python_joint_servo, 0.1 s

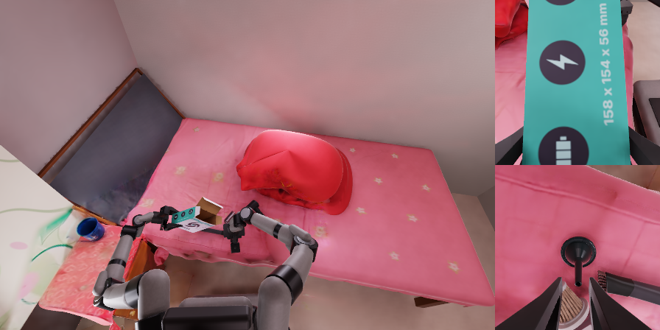R joints -48 29 -69 -88 -54 -39 -64, 395 -38 62, 2 0 -100, -8 100 0, 23. L joints -10 50 -12 -80 29 -22 -85, 453 225 144, 5 -93 -37, -100 -2 -7, 57. Camera -41 -69 1214, 62 -3 -79, -3 -100 2
right.servo_j([-0.845, 0.509, -1.201, -1.534, -0.942, -0.688, -1.109])
right.gripper.move(0.023)
left.servo_j([-0.181, 0.874, -0.202, -1.393, 0.502, -0.389, -1.487])
left.gripper.move(0.057)

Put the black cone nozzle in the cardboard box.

right.servo_j([-0.822, 0.500, -1.201, -1.520, -0.972, -0.683, -1.085])
right.gripper.move(0.024)
left.gripper.move(0.052)
